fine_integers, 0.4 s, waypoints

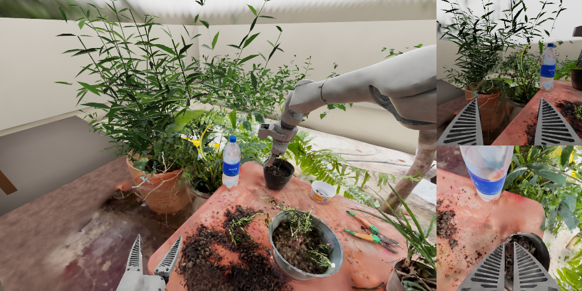R 710 -217 165, 26 7 -96, 90 -38 22, 14. L 357 209 137, 99 0 -14, 0 -100 0, 119. Base. Camera 49 24 685, 84 0 -54, 0 -100 0
70988,-21655,16456,25066,17010,3976,1388,35719,20855,13668,23725,-23,20574,11902,0,0,0

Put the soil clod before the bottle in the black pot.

73394,-24450,15456,22360,18081,3773,1188,35757,20857,13609,23891,-8,20368,11902,-1,0,4
